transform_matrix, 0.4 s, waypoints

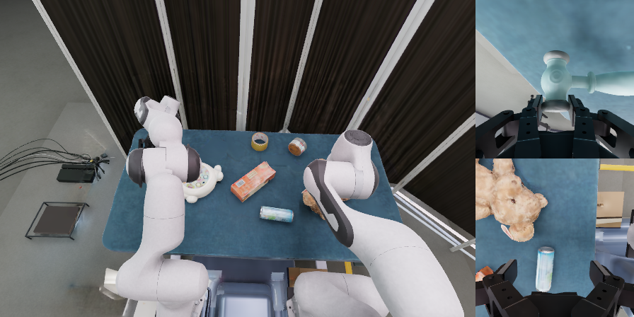R 331 -250 304, 0 -2 -100, -100 -1 0, 85. L 560 525 98, -58 41 -71, -36 -90 -23, 31. Camera -121 48 1141, 57 2 -82, 7 -100 2
right matrix: 0.006 -1.000 0.002 0.331 -1.000 -0.006 -0.017 -0.250 0.017 -0.002 -1.000 0.304; gripper: 0.085
left matrix: 0.733 -0.360 -0.577 0.560 -0.120 -0.904 0.411 0.525 -0.670 -0.232 -0.705 0.098; gripper: 0.031

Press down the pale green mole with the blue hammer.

left matrix: 0.631 -0.534 -0.563 0.567 -0.158 -0.799 0.581 0.546 -0.759 -0.278 -0.589 0.098; gripper: 0.000
